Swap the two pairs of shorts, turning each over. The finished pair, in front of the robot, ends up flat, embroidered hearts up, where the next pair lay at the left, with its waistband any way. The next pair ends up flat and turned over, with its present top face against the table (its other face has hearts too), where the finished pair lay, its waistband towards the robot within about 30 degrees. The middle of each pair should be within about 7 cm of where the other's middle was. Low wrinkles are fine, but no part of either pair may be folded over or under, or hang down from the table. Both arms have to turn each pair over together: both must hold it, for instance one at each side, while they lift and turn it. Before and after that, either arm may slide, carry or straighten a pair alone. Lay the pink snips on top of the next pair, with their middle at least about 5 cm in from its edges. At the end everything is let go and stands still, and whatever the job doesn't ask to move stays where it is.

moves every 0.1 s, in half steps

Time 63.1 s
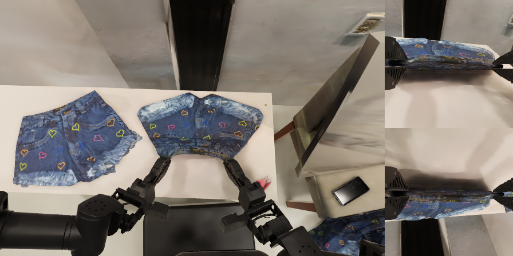C575 R530711275462553576501418558010e629662195 L479711277541552575499582443009e382628224

R498556446482500501491 L501560442480500500492
R497548456482500501491 L500552450480500500492
R498532472488500501491 L501536466486500499492
R502522480492500501491 L502528472490502499492
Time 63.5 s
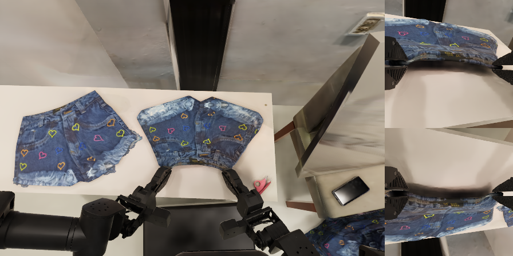C575 R530719268462560570502425566010e629662193 L479719270541559569500576435009e383630225

R501512488 L502518480494502500492
R501508490 L501510484
R501506492 L501508486
R501504492 L501508486
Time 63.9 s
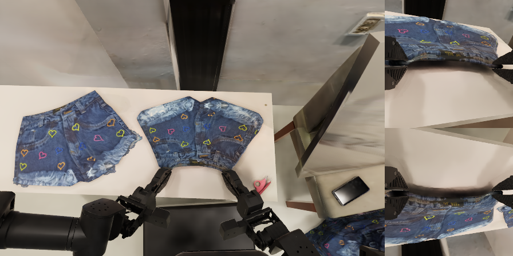C575 R530720267462561570502425567010e629662193 L479720269541560569500575434009e383630225

R500504494 L503506488
R500504494 L503506488
R500504494 L501506488
R500502496 L501504490
L503502492
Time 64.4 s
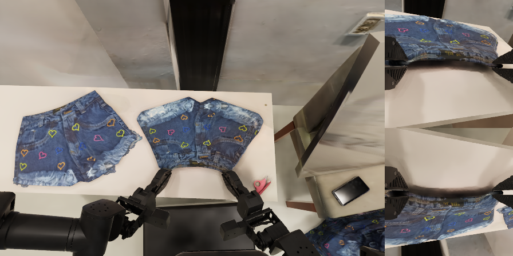C575 R530720267462561569502426567010e629661193 L479720268541560568499575434009e383631225

L502502496
L502502496
L500502496
R500500498500500500507 L500502496498500500507
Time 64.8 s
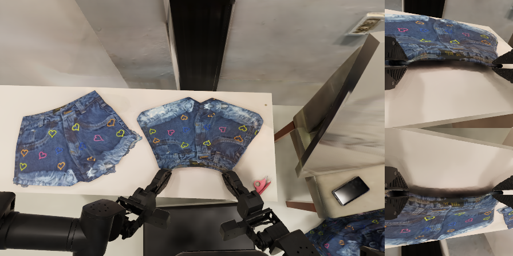C575 R530721267462561569502426567010e629661193 L479720268541560568500575434009e383631225

L500502496
R502498496500500500514 L498498494498500500514
R502494494500500500509 L496494494500500500509
R504476494502500498520 L490478497502498500520
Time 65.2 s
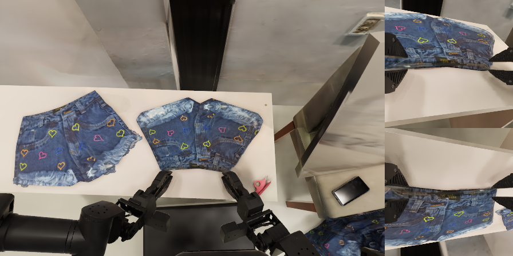C575 R530720265461562568501426567020e630661193 L480719265543561566500574432020e382630222

R510460497502498496515 L484466499500498502515
R508452507499490488520 L474458500492498495517
R507448519500484480513 L464456501485498489510
R503448544500472470515 L449468506474496478507
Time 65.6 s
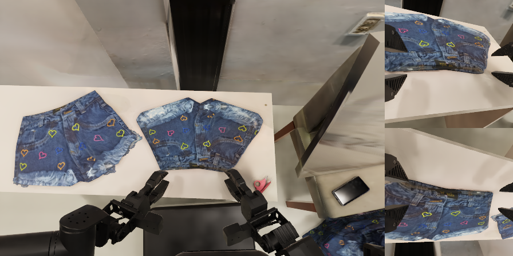C575 R531713264462570561485430570040e631658198 L478713262548565560503567425037e378622210

R502460556499462458510 L433474511460496471500e521322510
R502460580504454450513e498492582 L395482528450490468500e524344498
R501466588502450446509e487498589 L379488539447488466500e516406481
R513466585502458452511 L377484536454488472500e511440483
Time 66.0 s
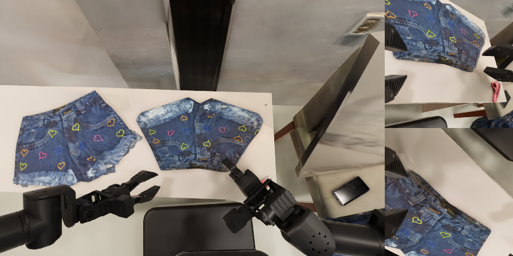C575 R531711272472586543438450560054e631657213 L467711260563568536515535407039e381600211

R520468574499466458507 L379482529463492485500
R539482535491480467507 L386474517483496511500
R554490506484494477500 L393462506494498526500
R579506468475508482500 L392440497503500540500
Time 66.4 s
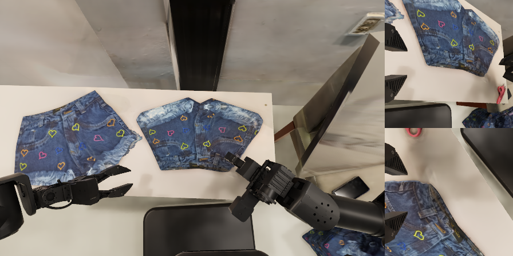C575 R540711273488595527421474556061e630652222 L446703261557577528515523404039e388583209

R592514447471518486500 L388430495510500551500
R593522435469520488500 L400432496510500547500
R589528435471518490500 L410440495509500541500e577420442
R572528452479514492500 L432456497508502531500e552450450
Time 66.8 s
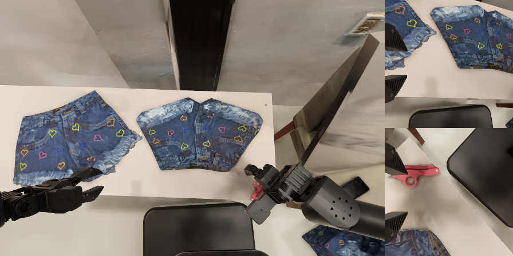C575 R558716259497600506427494568062e637640217 L428691259532589531505531405039e405561202

R557528466485512493500 L450468504506500521500
R533524485492508495500 L470486504503498512500
R518520497 L484494505504498506500
R506512502 L492498505
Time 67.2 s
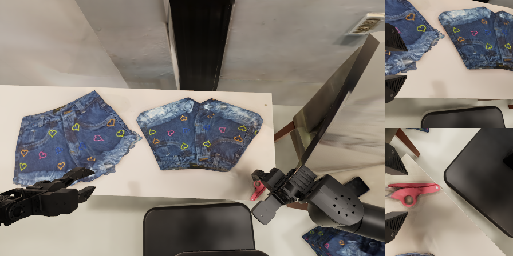C575 R564721255500600500430500571062e639635215 L424688258527591533504533406039e410558198

R504504504 L490498505
R502500506 L490500505
R502500506 L489500507
R502500506 L492500505
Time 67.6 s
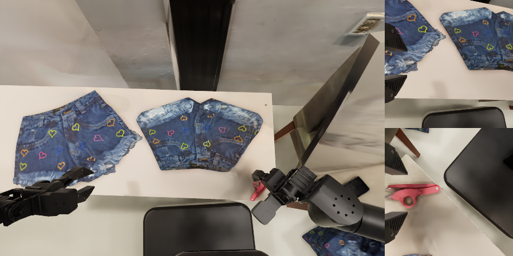C575 R564721255500600500430500571062e639635215 L423688259526591533504534406039e410558198

R502498506 L496500504
R502498504
hold
hold
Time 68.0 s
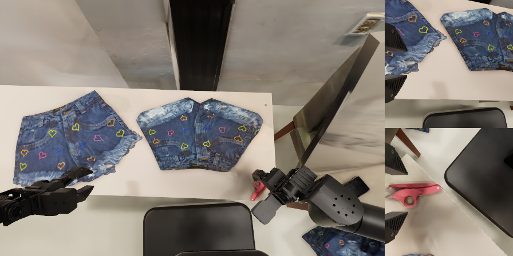C575 R564721256500600500430500572062e639635215 L423688259526591534504534406039e410558198

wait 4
R498504500
R496510500
R494520496
R494526494496498500500
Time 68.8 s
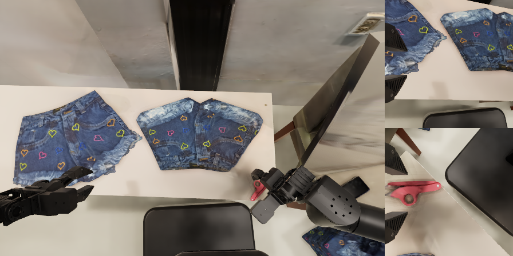C575 R563723256500600501430499572062e639637215 L423688259526591534504534406039e410558198

R494528494
R494526496
R496520494
R496516494
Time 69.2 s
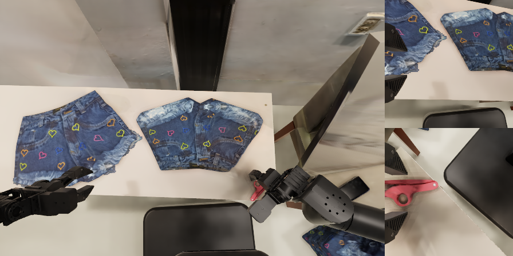C575 R563727256500600500430500571062e638640215 L423688259526591534504534406039e410558198

R498510496
R498506496
R498502496
R498502496
R498502496
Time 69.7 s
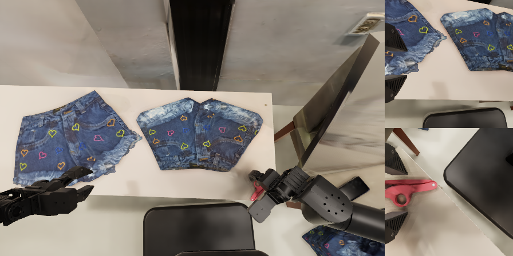C575 R563728256500600500430500571062e638641215 L423688259526591534504534406039e410558198

hold
hold
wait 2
R500500500500498500460
R500500500500498500460
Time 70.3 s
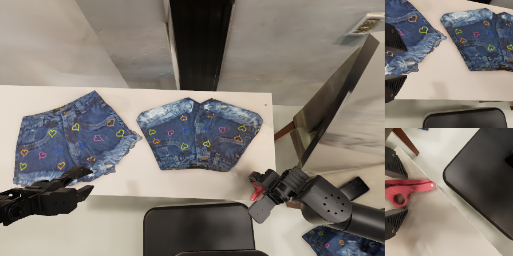C575 R562728255500600500429500571046e638641215 L423688259526591534504534406039e410558198

R502500502500500500460
R502500502500500500463
R502500502500500500463
R502500502500500500463
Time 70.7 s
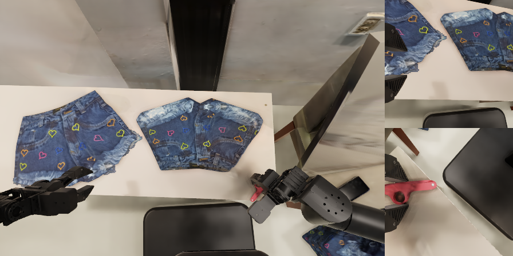C575 R562728255500600500429500571037e638641215 L423688259526591534504534406039e410558198

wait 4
R502490502
R500478502
R487458517506502496490
R473442532513506493490
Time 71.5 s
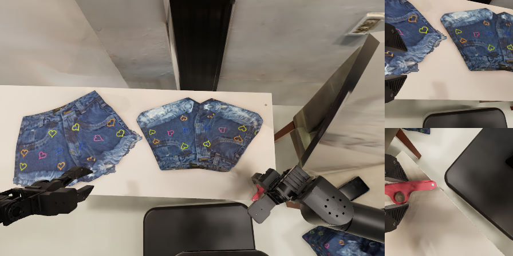C575 R562723256504600501431502572037e636643218 L423688259526591534504534406039e410558198

R440432549521508492490
R421432560523510490490
R400448574518506495490
R404452601517504489490e391420712
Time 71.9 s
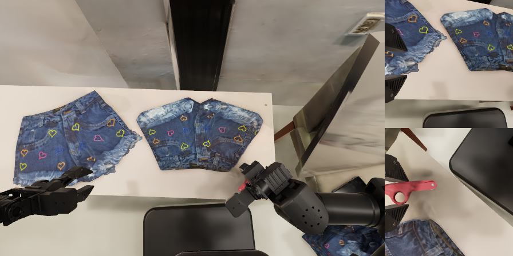C575 R548714265508599509436498577037e624651235 L423688259526591534504534406039e410558198

R402470625506498494490e396426672
R403486641498490502490e410440623
R426504627495490510490
R445530588487492513490
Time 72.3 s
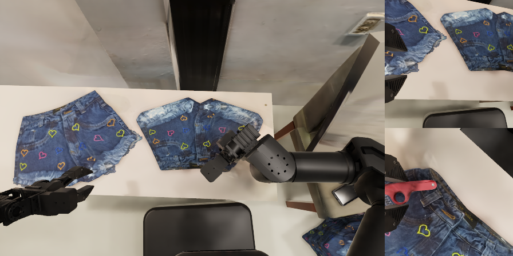C575 R531715287504600504431500572037e610644256 L423688259526591534504534406039e410558198

R463540557489494511490
R477542534493496508490
R491532513e489498507
R496518504e495492508
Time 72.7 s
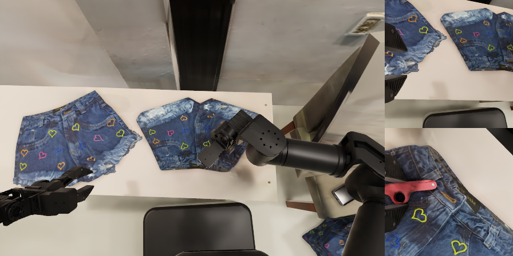C575 R527723292500600499429500570037e606645257 L423688259526591534504534406039e410558198

R502504504502500498520
R500498506502500500520
R498494506502500500518
R498494506500500500508
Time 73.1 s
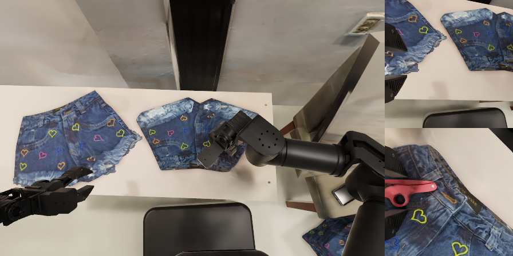C575 R527724292500600499429501571055e606645258 L423688259526591534504534406039e410558198

R498494504
R500494504
R500496504
hold
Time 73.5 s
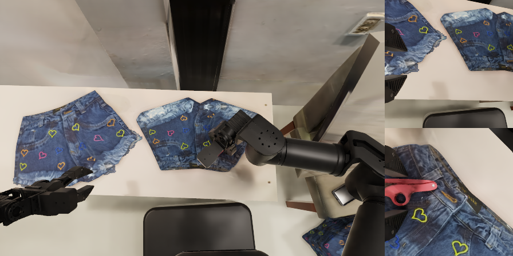C575 R527723293500600499429501570056e606645258 L423688259526591534504534406039e410558198

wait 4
R500490500
R500480500
R506462498
R514448497
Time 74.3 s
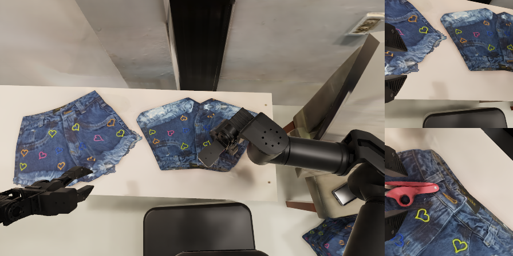C575 R528718292501600499429501570056e608642257 L423688259526591534504534406039e410558198

R534436497
R553428492
R575430488e569446461
R587434487e577444446
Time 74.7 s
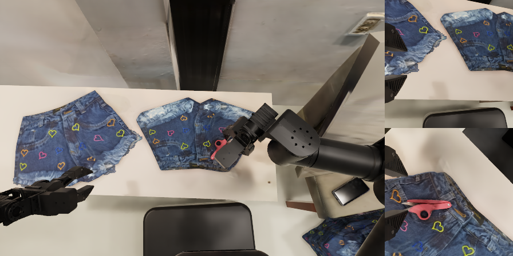C575 R540704290500600499429501570056e618634252 L423688259526591534504534406039e410558198

R583446489
R571456490
R549470492
R535478495
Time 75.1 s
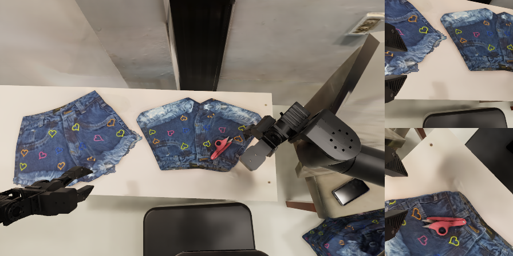C575 R553696288500600499429501571056e628628243 L423688259526591534504534406039e410558198

R514490495
R504496498
hold
hold
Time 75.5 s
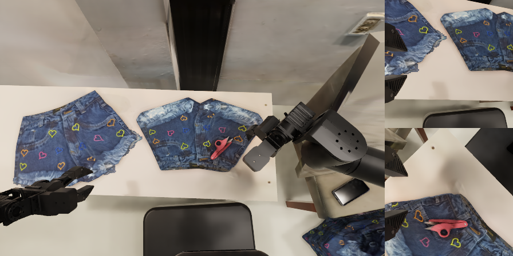C575 R554695288500600499429501571056e629627241 L423688259526591534504534406039e410558198

hold
hold
hold
hold
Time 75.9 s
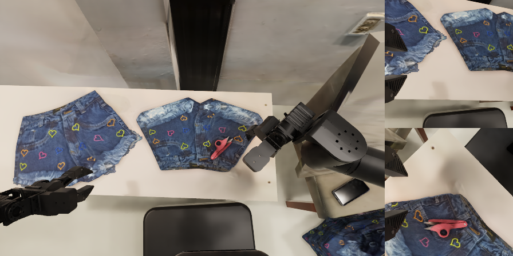C575 R554695287500600499429501571056e629627241 L423688259526591534504534406039e410558198

hold
hold
hold
hold
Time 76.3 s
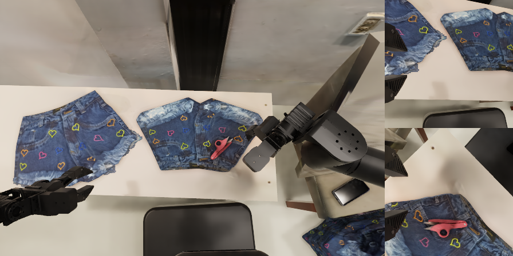C575 R554695287500600499429501571056e629627241 L423688259526591534504534406039e410558198

hold
hold
hold
hold
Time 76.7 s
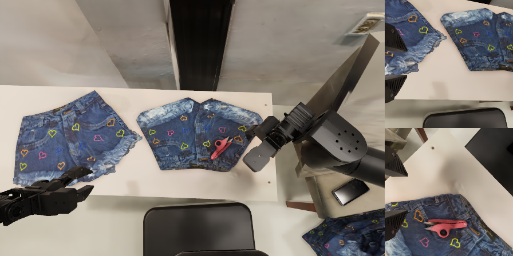C575 R554695287500600499429501571056e629627241 L423688259526591534504534406039e410558198

done
